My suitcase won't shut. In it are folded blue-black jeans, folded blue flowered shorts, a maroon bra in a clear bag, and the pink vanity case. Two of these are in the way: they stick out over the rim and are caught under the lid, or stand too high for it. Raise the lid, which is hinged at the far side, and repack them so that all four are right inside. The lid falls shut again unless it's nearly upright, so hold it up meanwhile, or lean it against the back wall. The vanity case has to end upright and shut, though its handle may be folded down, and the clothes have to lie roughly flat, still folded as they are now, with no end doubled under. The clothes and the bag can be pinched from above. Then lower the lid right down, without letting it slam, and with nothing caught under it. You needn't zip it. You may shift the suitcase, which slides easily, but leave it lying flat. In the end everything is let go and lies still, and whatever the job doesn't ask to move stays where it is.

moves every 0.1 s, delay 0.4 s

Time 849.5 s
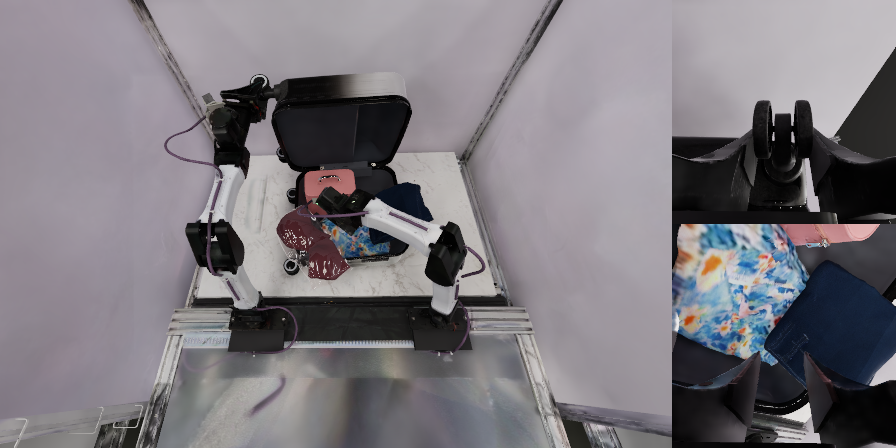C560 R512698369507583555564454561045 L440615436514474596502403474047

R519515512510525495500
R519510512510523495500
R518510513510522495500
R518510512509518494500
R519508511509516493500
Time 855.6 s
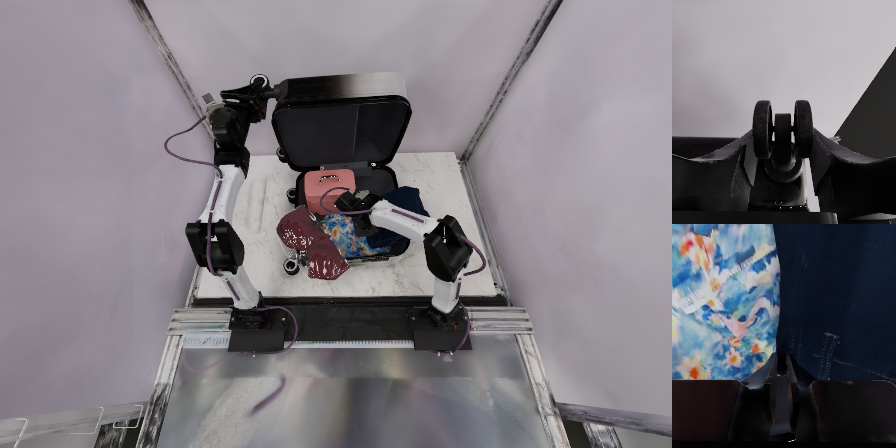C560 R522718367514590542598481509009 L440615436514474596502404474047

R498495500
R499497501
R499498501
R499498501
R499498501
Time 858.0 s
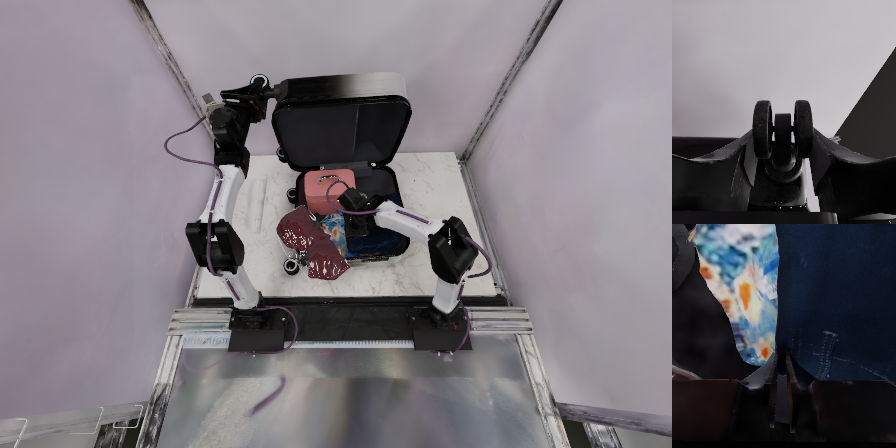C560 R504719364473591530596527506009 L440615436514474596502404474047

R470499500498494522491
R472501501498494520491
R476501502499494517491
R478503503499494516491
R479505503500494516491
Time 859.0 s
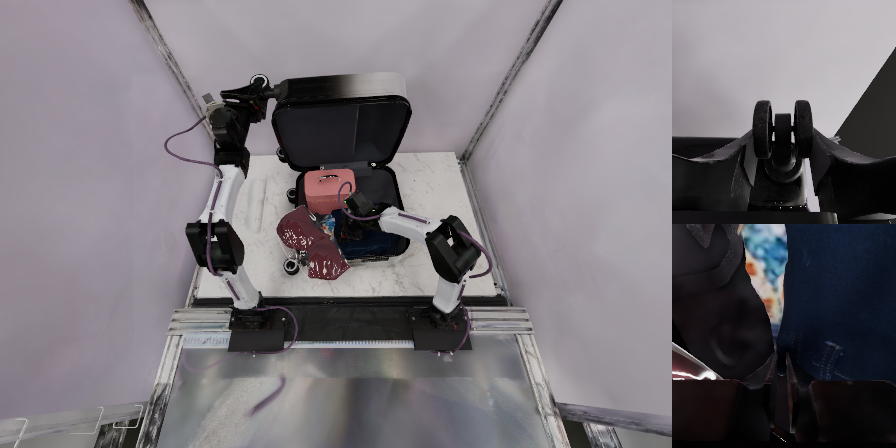C560 R494721362447582522584554502009 L440615436514474596502404474047

R485502504501494511491
R485502504501494511491
R485502504502494511491
R486501504502495510491
R488499504503496508491
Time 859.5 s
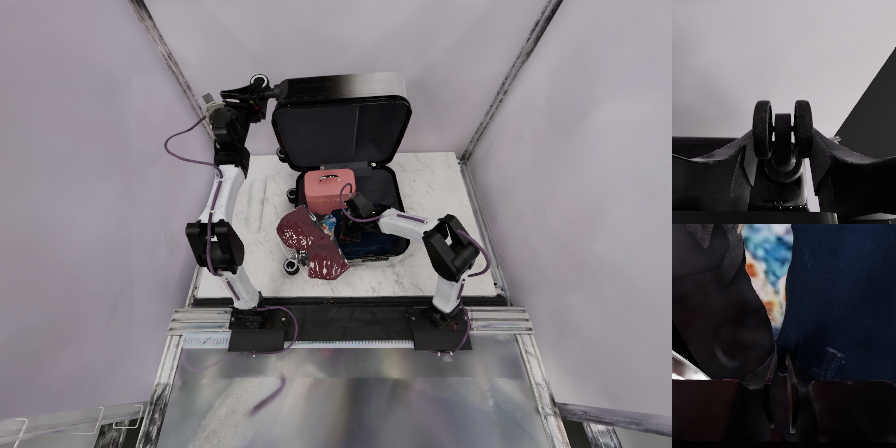C560 R493722362444580521582557501009 L440615436514474596502404474047

R491498504503497506491
R492497504504497504491
R494497504504498503491
R495497504504499502491
R497497505504499501491
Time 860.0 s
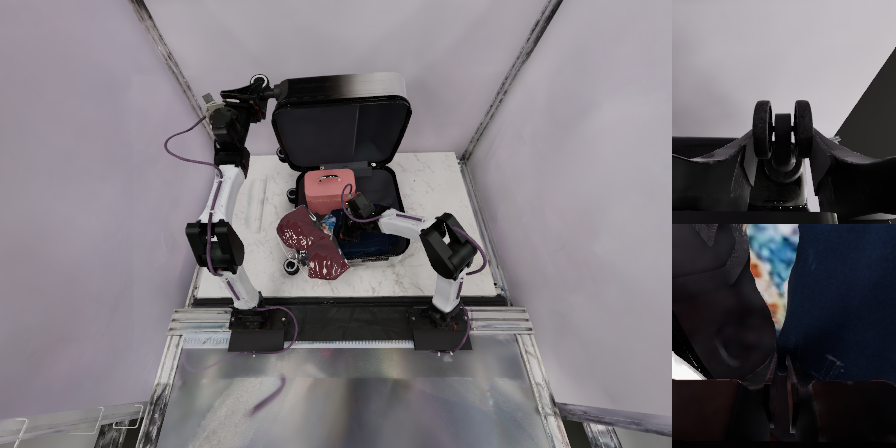C560 R491723362438577518578562502009 L440615436514474596502404474047

R498497505504500501491
R498497505504500500491
R498497505503500500491
R499497505503500500491
R498497504
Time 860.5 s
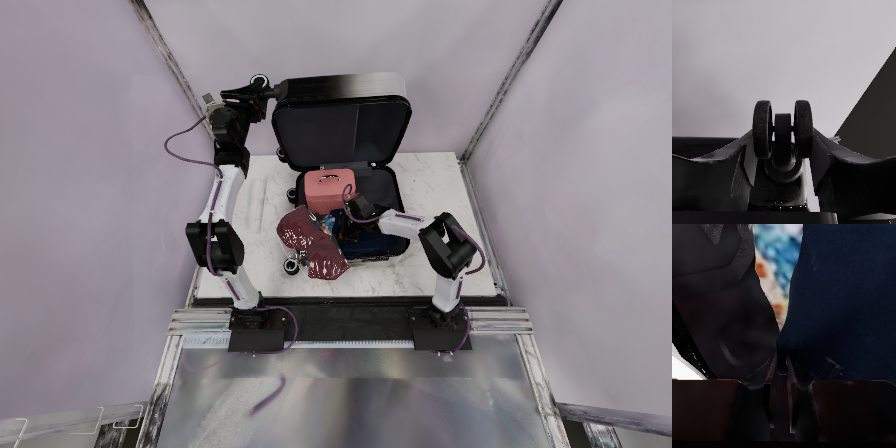C560 R490723362436575517577564503009 L440615436514474596502404474047

R499497504
R499497504
R499497504
R499497504
R499497504
R499497504
R499497503
R499497504
R499497504
R499497504
R499497504
R499497504
R499497504
R499497504
R499497504
R499497503
R499497503
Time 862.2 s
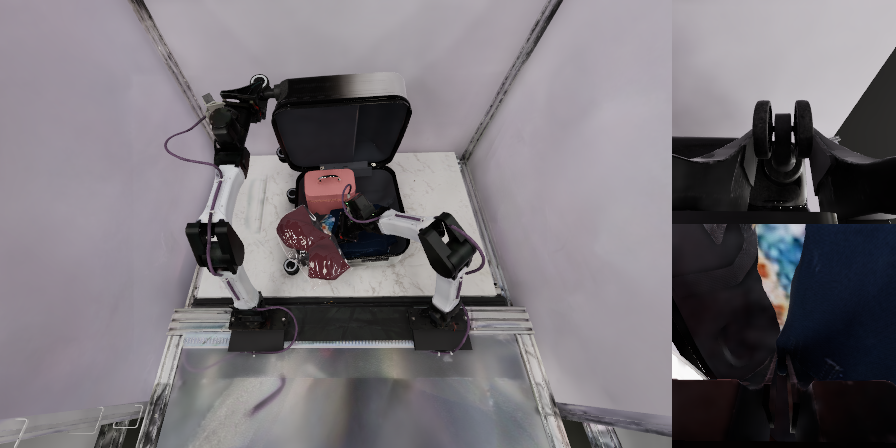C560 R490723362436575517576565504009 L440615436514474596502404474047

R499497503
R500498503
R500497503
R500498503
R500498503
R500498503
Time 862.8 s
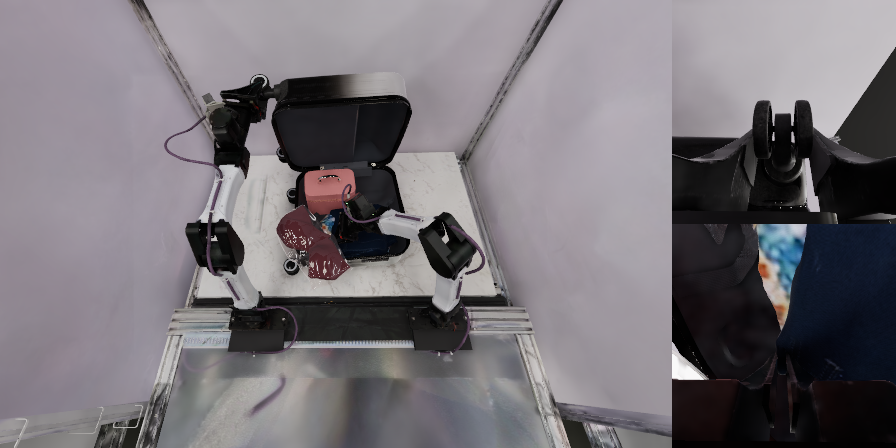C560 R489723362436575518576564505009 L440615436514474596502404474047

R500498503
R500498503
R500498503
R501497503501500500514
R501496504500500500514
R501497503500500500513
R505501503
R513494500497503499500
R519484498496503499500
R526472497496504499500
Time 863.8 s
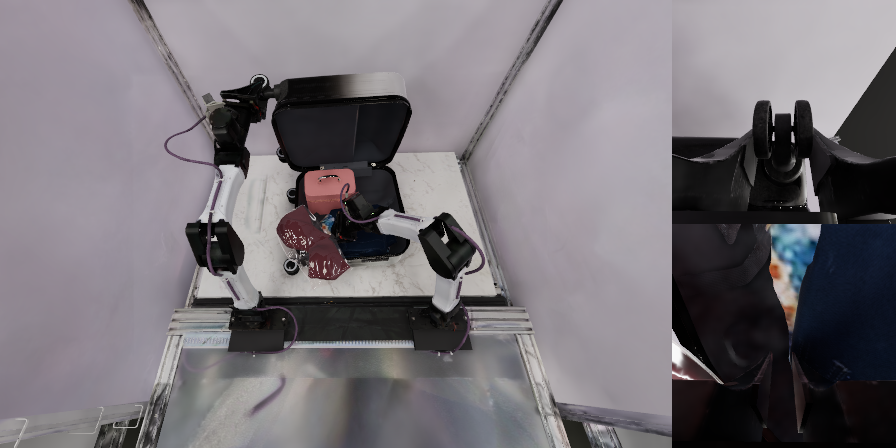C560 R488721363435573519575565509022 L440615436514474596502404474047

R532460496495504499500
R532457496498499499500
R529461491499493499500
R525481473497484495500
R524498463494479491500
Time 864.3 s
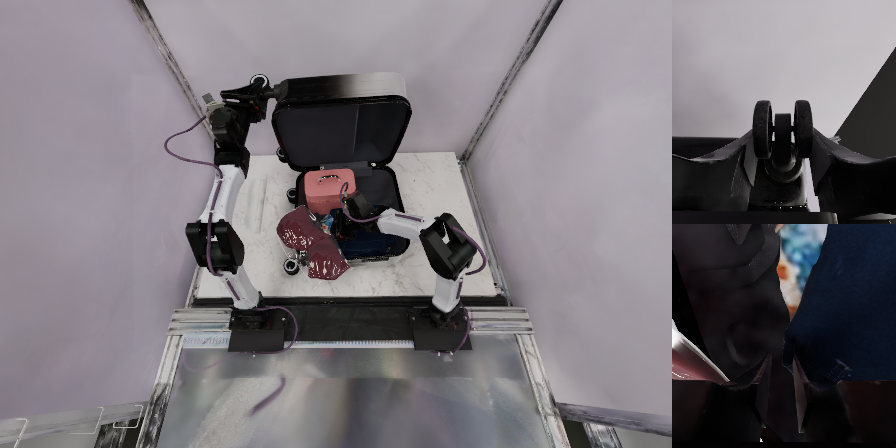C560 R489718364434573521575564513022 L440615436514474596502404474047

R523502460493476490500
R523497462494476492500
R522495463495475492500
R521496461494474492500
R519497459494474492500
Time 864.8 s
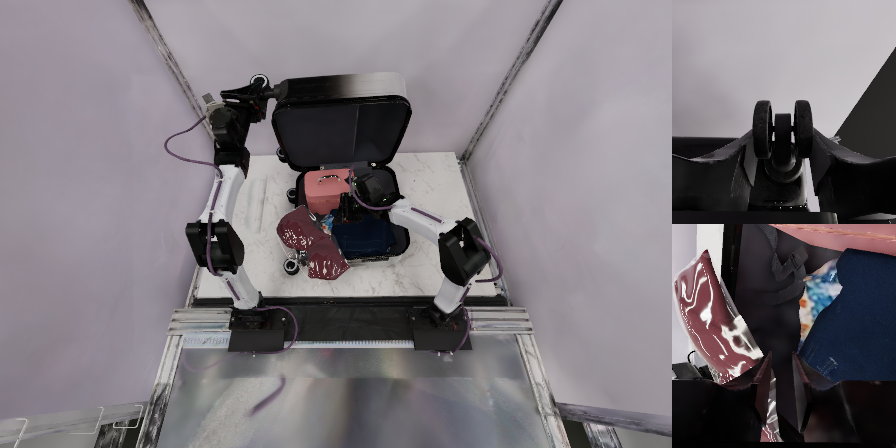C560 R493702372431566529572559538022 L440615436514474596502404474047

R517498458494474492500
R515504456493474492500
R514506455492474491500
R510508454492474491506
R507510453491473491506
